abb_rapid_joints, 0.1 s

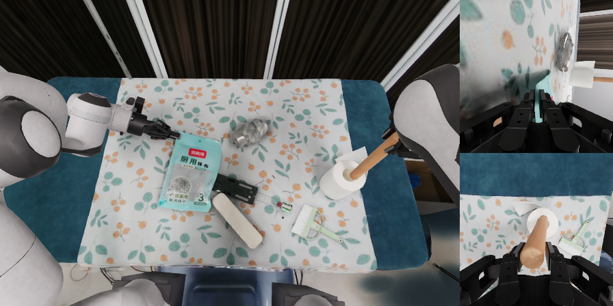R joints -4 -26 -7 -140 -3 117 31, 416 -340 332, 6 -1 -100, -99 -8 -6, 27. L joints 27 43 -8 -109 -54 106 16, 533 226 39, -5 -90 -42, -2 -42 91, 6. Camera 150 -3 831, 39 3 -92, 8 -100 0
T_ROB_R: MoveAbsJ [-4.4,-25.9,-7.2,-139.5,-3.3,117.3,30.9], vmax, fine, tool0;
T_ROB_R: g_MoveTo 27.2;
T_ROB_L: MoveAbsJ [27.1,43.2,-8.3,-108.9,-54.4,105.7,15.8], vmax, fine, tool0;
T_ROB_L: g_MoveTo 5.7;

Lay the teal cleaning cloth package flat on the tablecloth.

T_ROB_R: MoveAbsJ [-4.2,-23.6,-7.9,-142.0,-2.6,121.0,30.2], vmax, fine, tool0;
T_ROB_R: g_MoveTo 67.3;
T_ROB_L: MoveAbsJ [27.6,43.1,-8.6,-109.1,-54.5,105.9,15.8], vmax, fine, tool0;
T_ROB_L: g_MoveTo 0.5;
